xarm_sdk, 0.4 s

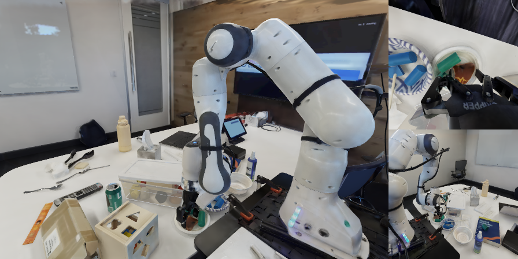R 350 161 19, -1 4 -100, -15 99 4, 73. Camera -93 579 633, 68 -65 -33, -68 -73 4
arm.set_servo_cartesian([349.6, 160.6, 19.5, 177.8, -0.3, -171.2])
arm.set_gripper_position(704)

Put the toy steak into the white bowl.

arm.set_servo_cartesian([348.9, 160.9, 17.3, 177.8, -0.3, -173.4])
arm.set_gripper_position(695)
